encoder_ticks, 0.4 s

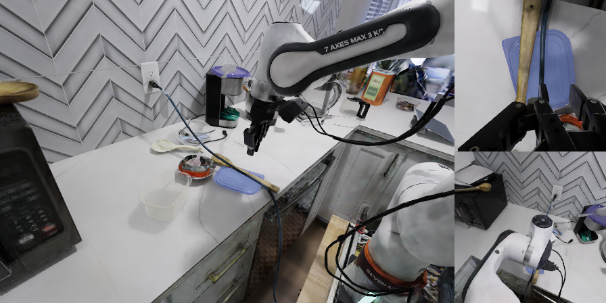R joints 0 -26 -4 -143 3 122 -8, 423 -10 143, 5 6 -100, -6 100 5, 29. Camera 163 511 504, 47 -69 -55, -80 -60 7
2052,1756,2006,417,2081,3440,1955,29

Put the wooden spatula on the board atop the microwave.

2052,1906,1941,496,2167,3474,1866,29
